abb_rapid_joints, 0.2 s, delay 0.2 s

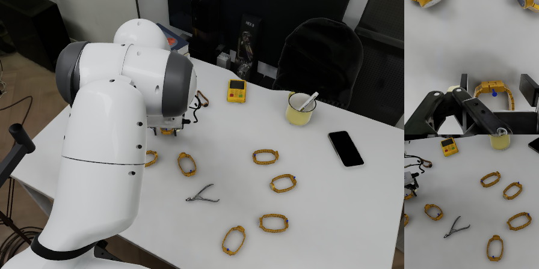R joints 22 52 7 -100 -12 152 9, 560 306 16, 0 -1 -100, -47 88 -1, 67. Camera -11 -190 962, 53 32 -79, 52 -85 0
MoveAbsJ [22.0,52.1,6.7,-100.1,-11.8,152.0,8.6], vmax, fine, tool0;
g_MoveTo 67.0;

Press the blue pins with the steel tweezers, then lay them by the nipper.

MoveAbsJ [21.6,52.1,7.0,-100.0,-11.6,151.7,7.8], vmax, fine, tool0;
g_MoveTo 66.2;
